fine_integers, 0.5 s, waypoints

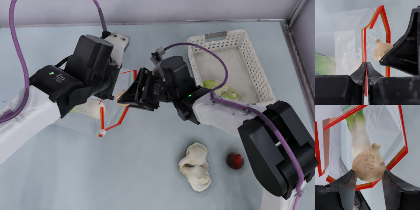R 364 51 113, 35 83 -44, 12 -50 -85, 38. L 372 89 192, 65 -20 -73, -41 -91 -12, 1. Camera -8 -25 809, 45 -2 -89, -4 -100 0
36404,5096,11275,-20519,875,-4511,3819,37247,8948,19158,27987,-6704,11376,100

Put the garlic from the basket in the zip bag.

38304,8034,10389,-20325,826,-4815,5404,37242,8939,19159,27978,-6715,11358,0
